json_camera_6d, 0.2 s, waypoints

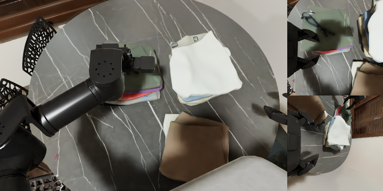R 474 15 696, -41 -39 83, 87 -45 21, 92. L -95 -37 775, 0 32 95, 1 95 -32, 54. Camera 844, 0 -42 -91
{"right": {"position": [0.474, 0.015, 0.696], "rotation": [-0.290, -0.802, -0.522, 0.866, -0.452, 0.214], "gripper": 0.092}, "left": {"position": [-0.095, -0.037, 0.775], "rotation": [1.000, -0.007, 0.006, 0.009, 0.946, -0.323], "gripper": 0.054}}

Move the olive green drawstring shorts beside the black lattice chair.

{"right": {"position": [0.474, 0.015, 0.696], "rotation": [-0.290, -0.802, -0.522, 0.866, -0.452, 0.214], "gripper": 0.092}, "left": {"position": [-0.093, -0.036, 0.779], "rotation": [1.000, -0.017, 0.006, 0.018, 0.946, -0.325], "gripper": 0.046}}
